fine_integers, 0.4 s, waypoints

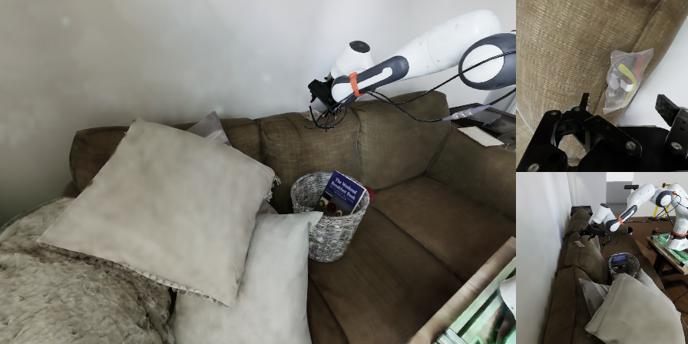R 875 -105 590, 51 -16 -84, 85 26 47, 88. Camera 87 728 1009, 68 -46 -58, -52 -85 6
87541,-10471,58989,16250,20251,2728,8786

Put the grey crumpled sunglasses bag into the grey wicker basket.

90913,-11235,54613,16434,20251,3195,8787
